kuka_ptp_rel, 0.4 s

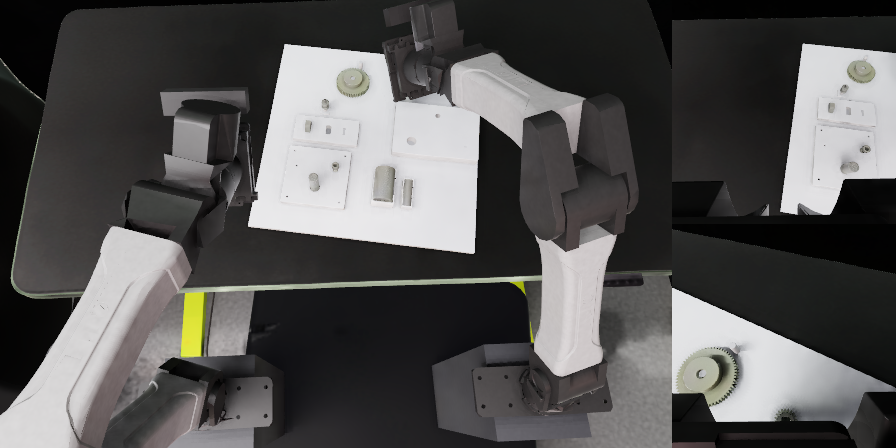R joints 16 129 95 -14 0 0, 531 -93 30, 64 20 -74, 29 -96 0, 40. L joints -17 66 53 -34 -12 -11, 295 188 160, 70 1 -71, -1 -100 -2, 25. Camera -8 54 786, 35 -1 -94, -4 -100 0

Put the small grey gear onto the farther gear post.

R: PTP_REL {A1 0.02, A2 -0.01, A3 -0.15, A4 0.18, A5 0.01, A6 0.00}
L: GRIP(25.2)
